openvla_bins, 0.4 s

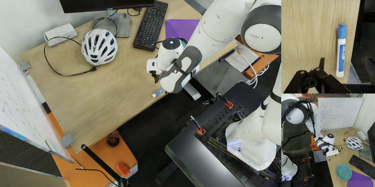R 112 -35 1068, -1 46 89, 65 68 -34, 75. Camera 987, 1 -46 -89

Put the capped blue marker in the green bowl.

128 134 139 128 128 128 217
